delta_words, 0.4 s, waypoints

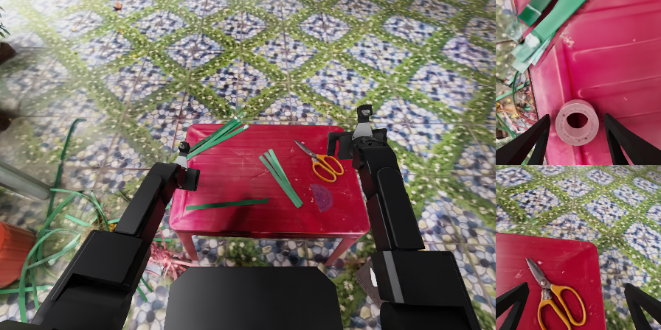R 293 507 392, 8 56 83, 99 -14 0, 99. L -197 664 327, 6 93 37, 99 0 -17, 58. Base. Camera 679, 0 87 50, 100 0 0

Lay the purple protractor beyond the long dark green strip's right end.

R left 19 down 42 near 43 tipnear 21 ccw 3 tipleft 1 close 8 L open 2
